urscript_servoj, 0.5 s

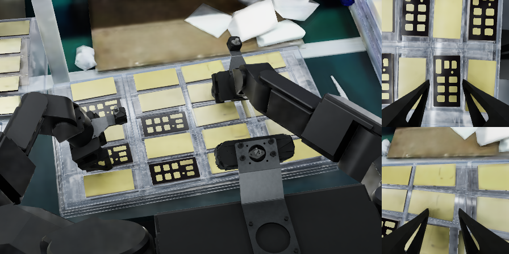R joints -51 13 59 -54 -63 -23 42, 637 -88 33, 54 23 -81, 14 -97 -18, 59. L joints 53 -33 -59 56 35 -65 -38, 499 206 31, 6 -42 -91, -99 -11 -2, 65. Camera -355 150 1170, 62 -10 -78, -16 -99 0
servoj([-0.8897, 0.2308, 1.0319, -0.9468, -1.1005, -0.4078, 0.7322]) # right
rq_move(105) # right
servoj([0.9232, -0.5810, -1.0342, 0.9825, 0.6106, -1.1283, -0.6622]) # left
rq_move(90) # left

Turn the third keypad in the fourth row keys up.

servoj([-0.8839, 0.2049, 1.0369, -0.9277, -1.0959, -0.4150, 0.7190]) # right
rq_move(101) # right
servoj([0.8828, -0.5932, -1.0371, 1.0129, 0.5936, -1.0999, -0.6534]) # left
